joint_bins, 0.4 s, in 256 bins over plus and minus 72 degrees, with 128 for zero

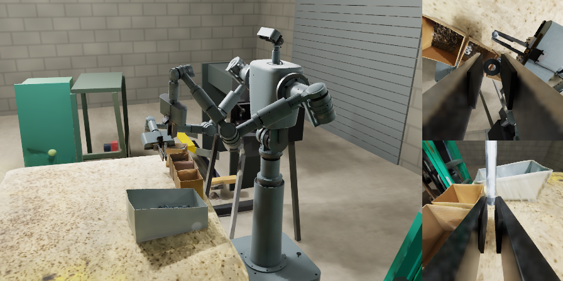R joints 134 -94 -80 -56 61 99 -84, 560 -36 164, -1 94 -35, 100 1 1, 8. L joints -152 -101 140 -81 -55 108 -95, 525 2 293, -1 -29 -96, 41 -87 26, 21. Camera 938 1679 887, -32 -88 -34, -94 34 0

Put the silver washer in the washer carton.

128 128 128 128 128 128 128 0 123 123 132 124 123 137 128 46
